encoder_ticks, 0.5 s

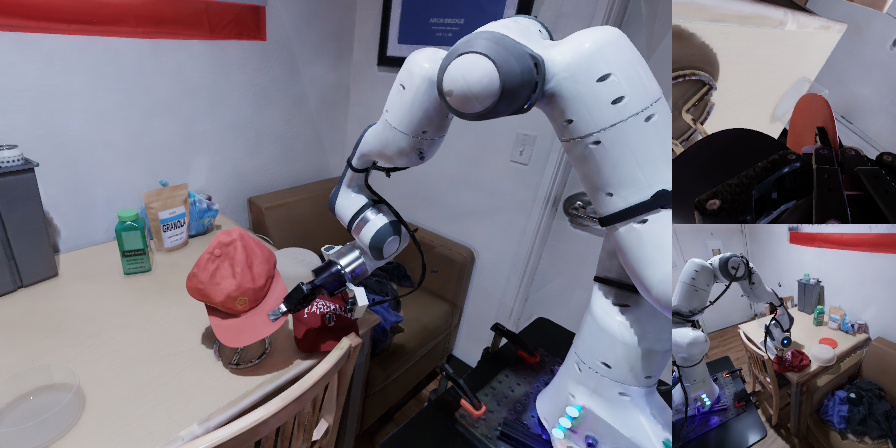R joints 30 39 -20 -126 107 108 -102, 507 286 162, 14 90 -41, -48 42 77, 2. Camera -54 625 691, 68 -59 -43, -63 -77 7
2390,2490,1819,618,3261,3275,890,2

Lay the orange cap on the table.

2420,2417,1806,592,3246,3301,939,0
